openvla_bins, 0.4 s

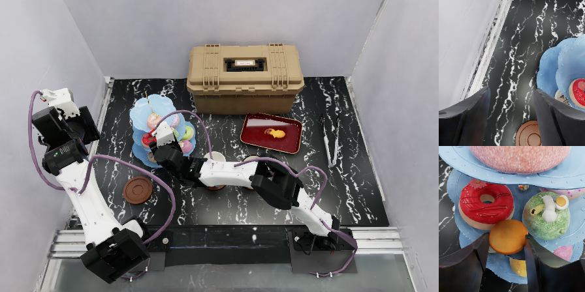R -201 -2 960, -47 -58 67, 86 -45 22, 39. L -409 -52 812, -26 -47 84, 95 -29 13, 49. Camera 947, -3 -51 -86

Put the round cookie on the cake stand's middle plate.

128 127 127 128 128 128 149 128 128 128 128 128 128 141
